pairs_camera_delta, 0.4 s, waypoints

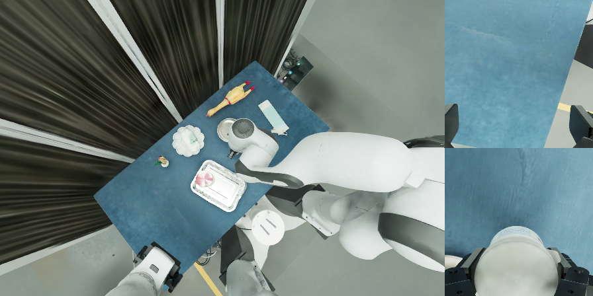R 69 4 860, 1 20 98, -54 83 -16, 49. L -184 362 565, 2 21 98, 83 55 -13, 85. Camera 923, -1 -20 -98

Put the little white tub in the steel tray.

R: position x=-27 y=+156 z=-32 rotation rx=+0.1 ry=-2.7 rz=-13.1 grip=-40 | L: position x=+0 y=+0 z=+0 rotation rx=+0.0 ry=+0.0 rz=+0.1
